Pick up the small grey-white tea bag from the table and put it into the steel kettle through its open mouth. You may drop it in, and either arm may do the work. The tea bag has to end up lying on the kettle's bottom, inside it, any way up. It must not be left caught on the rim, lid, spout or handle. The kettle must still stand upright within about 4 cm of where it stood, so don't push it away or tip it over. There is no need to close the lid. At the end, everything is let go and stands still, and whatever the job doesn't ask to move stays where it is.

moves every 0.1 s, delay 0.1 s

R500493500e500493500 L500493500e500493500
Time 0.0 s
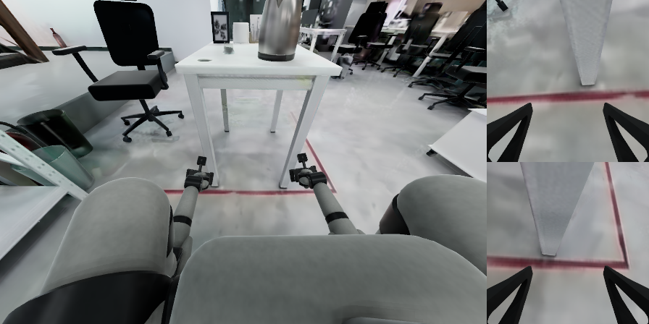C545 R581660388512566574598479504089e574606271 L440663385485568572597522499089e453607269

R501485500e500485500 L501486500e500486500
R501479501e501480500 L501480500e500480500
R501477501e501478501 L500479499e500479499
R501477501e500478501 L500478500e500478500
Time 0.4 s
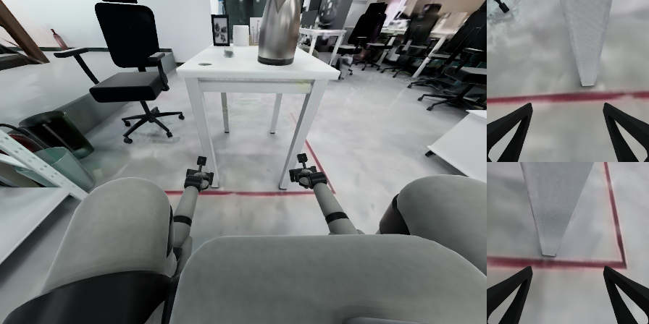C545 R581660388512566574598479504089e574607271 L440663385485568572597522499089e453607269

R500477501e500478501 L500478500e500478500
R500477501e500478501 L500478500e500478500
R501478501e501478500 L500478500e500478500
R501478501e501478500 L500478499e500478499
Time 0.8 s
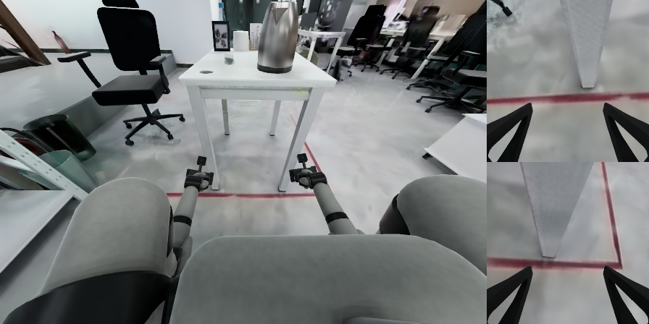C545 R581660388512566574598479504089e574607271 L440663385485568572597522499089e453607269

R501478500e500478500 L500478500e500478500
R500478500e500478500 L500478500e500478500
R501477501e500478501 L500478500e500478500
R501477501e501478501 L500478499e500479499
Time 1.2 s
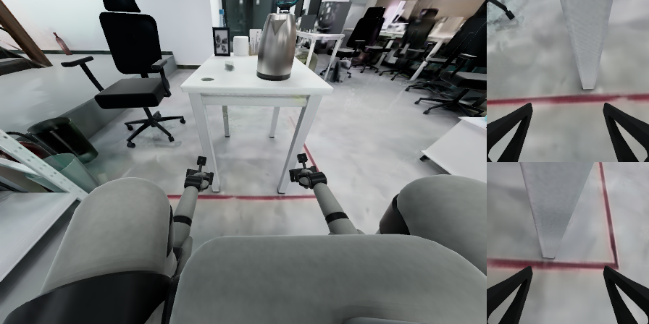C545 R581660388512566574598479504089e574607271 L440663385485568572597522499089e453607269

R501478501e501478500 L500478500e500479499
R501478501e500478500 L500479500e500478500
R500478500e500478500 L500479499e500478499
R501477500e500478500 L500478500e500478500
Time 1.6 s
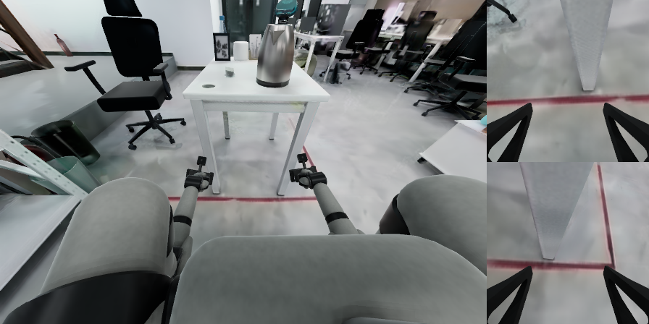C545 R581660388512566574598479504089e574607271 L440663385485568572597522499089e453607269

R501477501e501478501 L500478500e500478500
R501477501e501478501 L500478499e500478500
R501477501e500478500 L500478500e500478499
R500478501e500478500 L500478500e500478500
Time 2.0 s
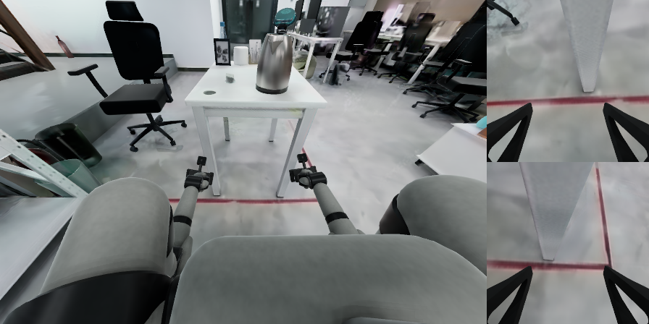C545 R581660388512566574598479504089e574607271 L440663385485568572597522499089e453607269

R501478501e501478500 L500478500e500478500
R501477501e501478500 L500478500e500478499
R500478500e500478500 L500478500e500478500
R500478500e500478500 L500478500e500478500
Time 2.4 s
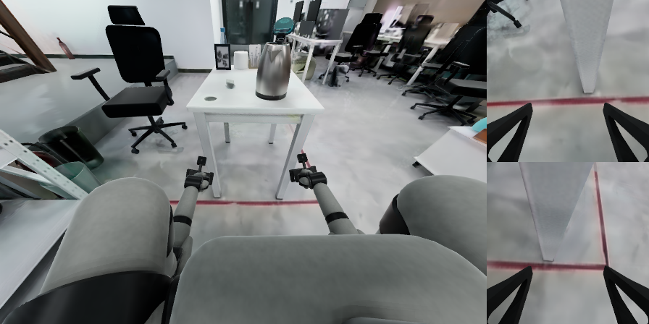C545 R581660388512566574598479504089e574607271 L440663385485568572597522499089e453607269

R501477501e500478500 L500478500e500478500
R501477501e501478501 L500478500e500478500
R501477501e501478501 L500478499e500478499
R501478501e500478500 L500478500e500478500
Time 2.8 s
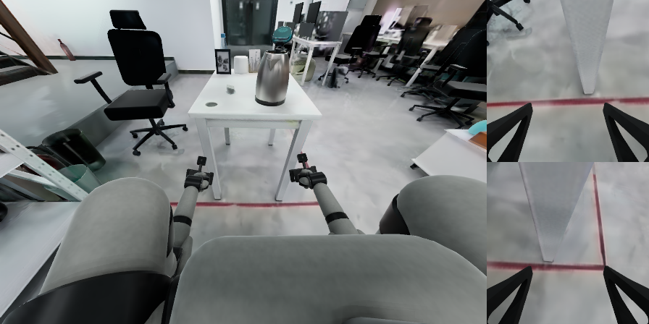C545 R581660388512566574598479504089e574607271 L440663385485568572597522499089e453607269

R500478501e500478500 L500479499e500478500
R501477501e501478500 L500479499e500478500
R500477500e500478500 L500479499e500478500
R501478500e500478500 L500479499e500478500
